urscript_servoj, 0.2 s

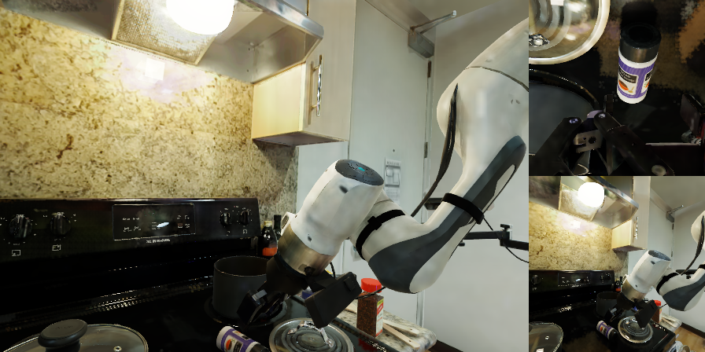R joints -6 1 10 -139 -58 167 69, 589 59 153, 54 -16 -83, 20 98 -6, 65. Camera 344 513 418, 47 -88 1, -88 -47 5
servoj([-0.1048, 0.0174, 0.1688, -2.4216, -1.0100, 2.9122, 1.2025])
rq_move(66)

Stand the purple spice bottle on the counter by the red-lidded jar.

servoj([-0.1061, 0.0523, 0.1628, -2.3999, -1.0599, 2.9127, 1.2438])
rq_move(67)
